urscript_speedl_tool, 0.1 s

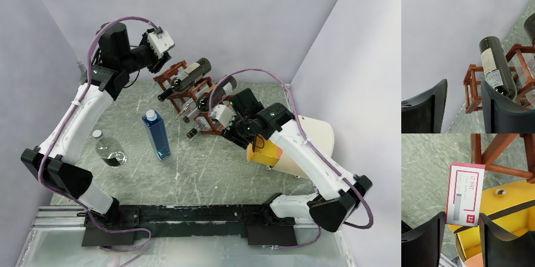R 168 627 366, -18 90 39, 44 -27 85, 38. L -99 423 572, 68 14 72, 54 57 -62, 40. Camera 854, 3 85 52, 100 -4 0

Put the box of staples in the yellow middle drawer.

speedl(in_tool([-0.101, 0.083, -0.053, -0.04, -0.41, -0.23]), a=5) # right
rq_move(203) # right
speedl(in_tool([0.000, 0.000, 0.000, 0.00, 0.00, 0.00]), a=5) # left
rq_move(137) # left
